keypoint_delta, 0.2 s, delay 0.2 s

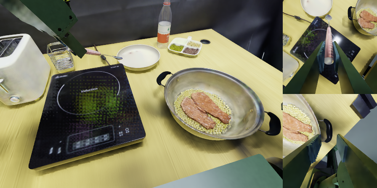R 344 244 179, -4 100 -5, 81 1 -59, 33. L -153 160 291, 27 91 31, 79 -2 -61, 14. Base. Head -14 47. Camera 389, -1 74 68, 100 1 0

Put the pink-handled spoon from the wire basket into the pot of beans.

R500500500504500497497500503 L587514458507497493536496483 B500500500 E500499
